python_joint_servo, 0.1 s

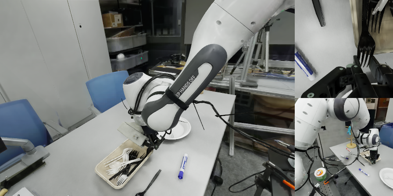R joints 0 39 4 -104 -21 136 122, 628 4 60, -6 -21 -98, 98 -21 -1, 23. Camera 365 404 535, 52 -73 -44, -83 -55 -7
arm.servo_j([-0.003, 0.675, 0.071, -1.813, -0.373, 2.381, 2.121])
arm.gripper.move(0.023)

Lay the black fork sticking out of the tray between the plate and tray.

arm.servo_j([-0.002, 0.687, 0.068, -1.808, -0.384, 2.395, 2.142])
arm.gripper.move(0.000)
